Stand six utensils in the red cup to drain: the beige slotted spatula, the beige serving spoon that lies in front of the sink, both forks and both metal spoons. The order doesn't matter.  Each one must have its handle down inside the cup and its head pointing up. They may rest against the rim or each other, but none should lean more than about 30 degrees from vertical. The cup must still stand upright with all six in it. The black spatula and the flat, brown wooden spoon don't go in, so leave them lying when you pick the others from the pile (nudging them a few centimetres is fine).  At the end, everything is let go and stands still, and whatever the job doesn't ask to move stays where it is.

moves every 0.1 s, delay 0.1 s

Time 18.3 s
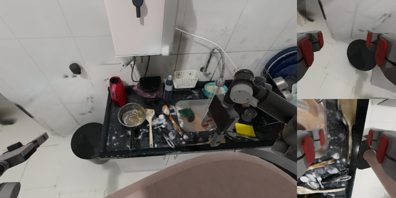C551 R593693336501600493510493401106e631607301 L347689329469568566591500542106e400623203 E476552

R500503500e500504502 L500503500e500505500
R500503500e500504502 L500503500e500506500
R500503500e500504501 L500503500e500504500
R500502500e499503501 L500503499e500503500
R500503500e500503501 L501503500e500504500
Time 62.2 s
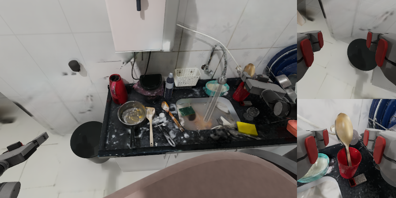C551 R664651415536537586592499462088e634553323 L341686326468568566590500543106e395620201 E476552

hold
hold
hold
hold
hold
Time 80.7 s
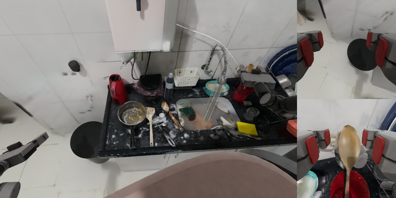C551 R669653439535529589594486467082e642578308 L341686326468568566590500544106e395620201 E476552

R503502501497491501500
R504503501495489500500
R504502501495490500500
R504501501497491499500
R502501500498495499500
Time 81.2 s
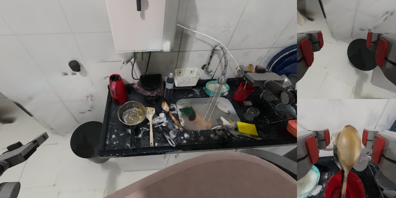C551 R670654440518535592598488485083e644570310 L341686326468568566590500543106e395620201 E476552

R503500500
hold
hold
hold
hold
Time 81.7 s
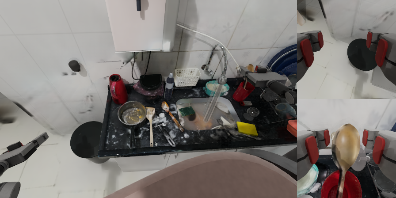C551 R670654440516536592598487488084e644569310 L341686326468568566590500543106e395620201 E476552

hold
hold
hold
hold
hold
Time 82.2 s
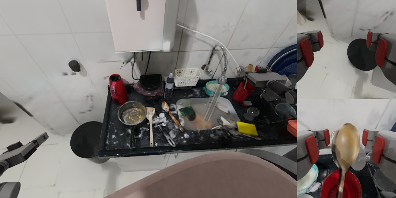C551 R670654440516536592598487488083e644569310 L341686326468568566590500543106e395620201 E476552

hold
hold
hold
hold
hold
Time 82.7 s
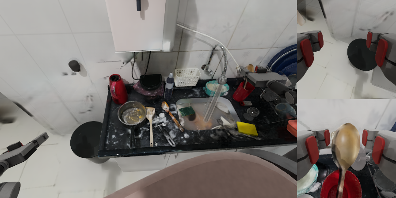C551 R670654440516536592598487488084e644569310 L341686326468568566590500543106e395620201 E476552

hold
hold
hold
hold
hold
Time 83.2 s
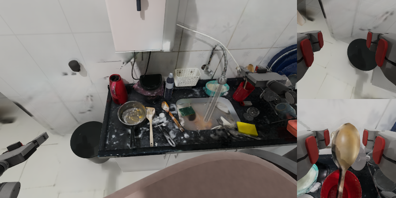C551 R670654440516536592598487488084e644569310 L341686326468568566590500543106e395620201 E476552

hold
hold
hold
hold
hold
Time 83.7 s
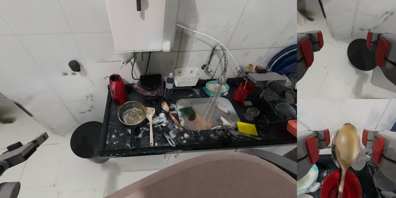C551 R670654440516536592598487488083e644569310 L341686326468568566590500543106e395620201 E476552

hold
hold
hold
hold
hold
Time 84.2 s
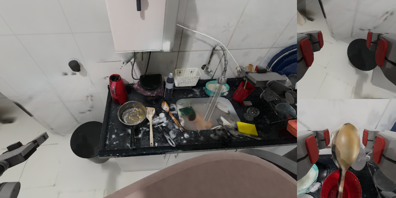C551 R670654440516536592598487488084e644569310 L341686326468568566590500543106e395620201 E476552

hold
hold
hold
hold
hold
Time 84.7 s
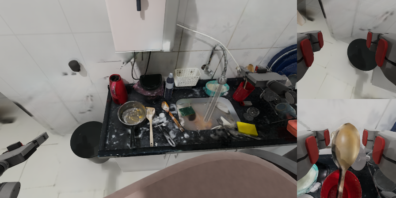C551 R670654440516536592598487488083e644569310 L341686326468568566590500543106e395620201 E476552

hold
hold
hold
hold
hold
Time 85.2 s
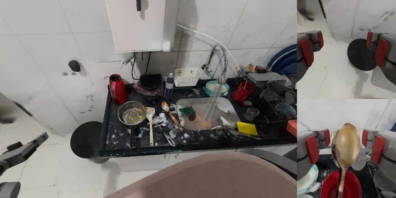C551 R670654440516536592598487488083e644569310 L341686326468568566590500543106e395620201 E476552

hold
hold
hold
hold
hold
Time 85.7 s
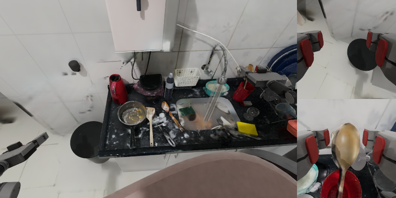C551 R670654440516536592598487488084e644569310 L341686326468568566590500543106e395620201 E476552

hold
hold
hold
hold
hold
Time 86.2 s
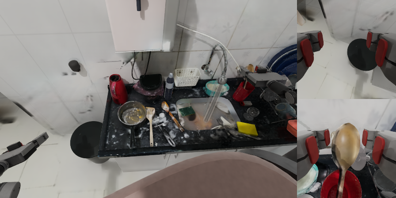C551 R670654440516536592598487488083e644569310 L341686326468568566590500543106e395620201 E476552

hold
hold
hold
hold
hold
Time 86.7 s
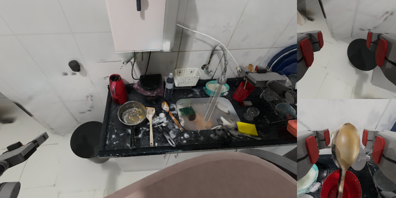C551 R670654440516536592598487488084e644569310 L341686326468568566590500543106e395620201 E476552

hold
hold
hold
hold
hold
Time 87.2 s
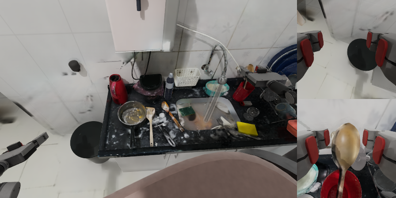C551 R670654440516536592598487488084e644569311 L341686326468568566590500543106e395620201 E476552

hold
R500500500500500500494
R500499500500500500493
R500500500500500500493
R500500500500500500492
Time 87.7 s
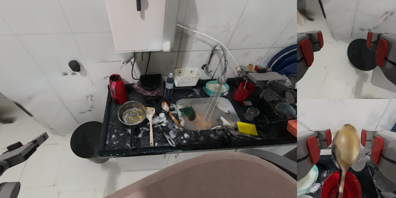C551 R670654440516536592598487488072e644569311 L341686326468568566590500544106e395620201 E476552

hold
R500500500500500500494
R500500500500500500491
hold
hold
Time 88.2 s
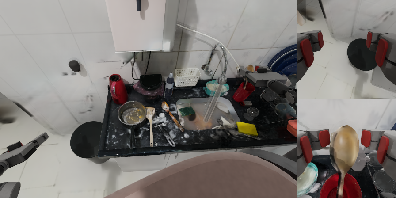C551 R670654440516536592598487488057e644569311 L341686326468568566590500544106e395620201 E476552

hold
hold
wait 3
R500498500
R500496500
R500494499
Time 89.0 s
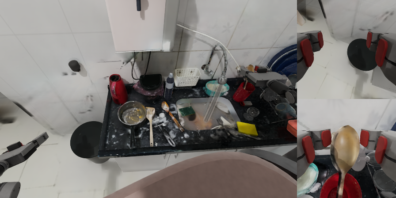C551 R670654440516536592598487488057e644568311 L341686326468568566590500544106e395620201 E476552

R500492499
R500491498
R500489497
R500490497
R500493497
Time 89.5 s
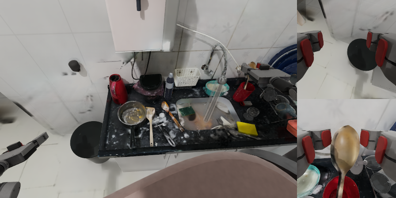C551 R670648440516535592598488487057e642560315 L341686326468568566590500544106e395620201 E476552

R500497498
hold
hold
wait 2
R500498499501500499500
R499495498503501499500
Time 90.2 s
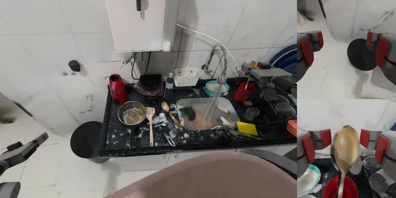C551 R670646439516536592598487488057e640557318 L341686326468568566590500544106e395620201 E476552

R498492497505502498500
R497491495506502497500
R496495493507502497500
R496498492508503496500
R497504493507503498500
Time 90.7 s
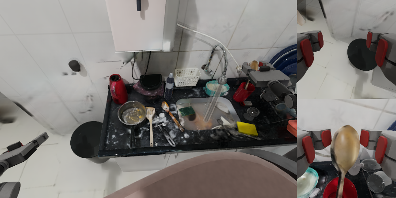C551 R669643436521524595597481483057e642562315 L341686326468568566590500544106e395620201 E476552

R497509495505502499500
R499510497503502499500
R499511499
R500509500
R500507500
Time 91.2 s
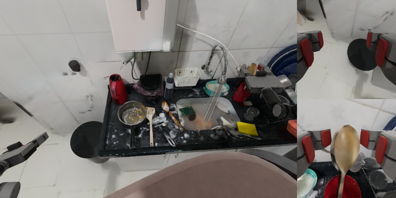C551 R668647434525517595596481479057e644576307 L341686326468568566590500544106e395620201 E476552

R500504500
R500502500
hold
hold
hold
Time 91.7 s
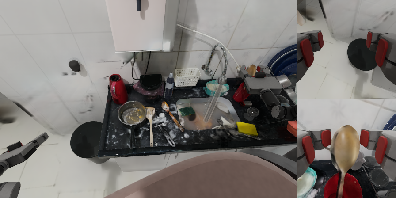C551 R668648434525517595596481479057e644578306 L341686326468568566590500544106e395620201 E476552

hold
R500500500501500500510
R500500500501500500510
R500500500500500500511
R500499500500500500512
R500499500500500500516
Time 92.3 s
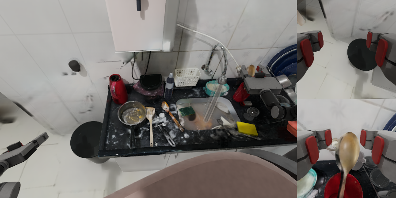C551 R668648434524517596596481479071e644579306 L341686326468568566590500544106e395620201 E476552

R500500500500500500517
R498498491
R496497482
R492499474499505503500
R489499469498509506500
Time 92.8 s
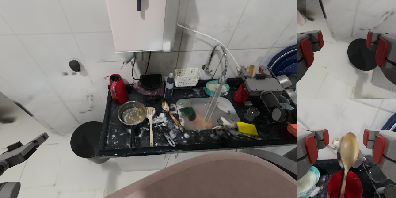C551 R666647429526516595596482477087e645576306 L341686326468568566590500543106e395620201 E476552

R485500469496514511492
R484500471495519514492
R487501479496515512500
R490500486498510509500
R495500493499505504500
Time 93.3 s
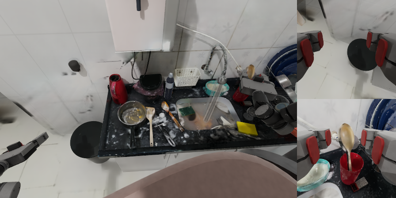C551 R660646415546529584588497453078e645570308 L341686326468568566590500544106e395620201 E476552

R498501498
hold
hold
hold
hold
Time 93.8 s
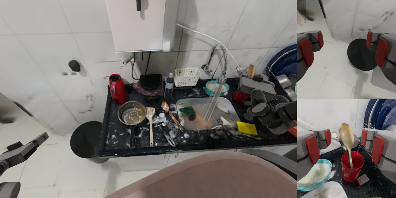C551 R659646414547530583587500450078e645570308 L341686326468568566590500544106e395620201 E476552

hold
hold
hold
hold
hold
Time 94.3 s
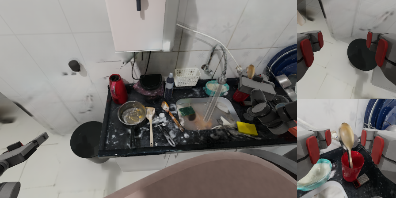C551 R659646414547530583587500450077e645570308 L341686326468568566590500544106e395620201 E476552

hold
hold
hold
hold
hold
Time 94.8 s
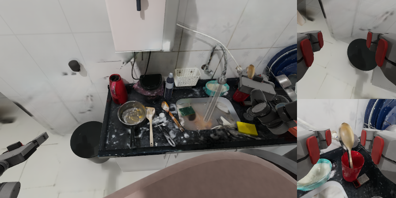C551 R659646414547530583587500450077e645570308 L341686326468568566590500544106e395620201 E476552

hold
hold
hold
hold
hold
